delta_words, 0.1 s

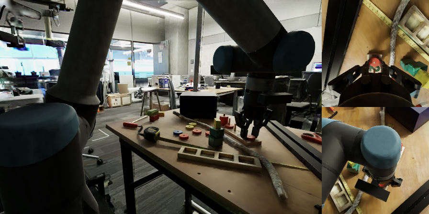R 304 214 537, -2 99 11, -98 0 -20, 33. Camera 250, 0 21 98, 100 2 0

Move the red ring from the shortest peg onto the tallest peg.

R right 1 up 17 tipaway 0 close 32
